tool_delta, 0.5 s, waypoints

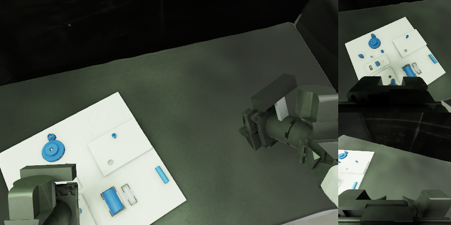R 195 620 258, -47 64 61, 80 0 60, 48. L -214 655 60, -2 86 51, 100 0 5, 13. Camera 754, 0 90 43, 100 0 0

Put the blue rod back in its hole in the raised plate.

R500500500500500500499 L601553555491510513487
